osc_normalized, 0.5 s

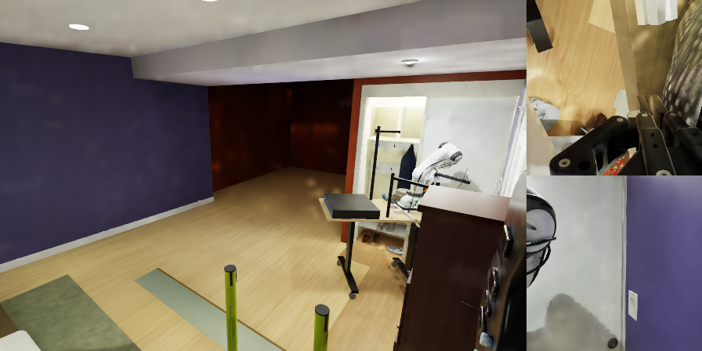R 242 -115 33, 14 52 -84, 22 81 54, 8. Camera -2634 1396 1067, 96 5 -26, 5 -100 0

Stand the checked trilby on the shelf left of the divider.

[-0.005, -0.013, 0.001, -0.001, 0.000, -0.009, 1.00]
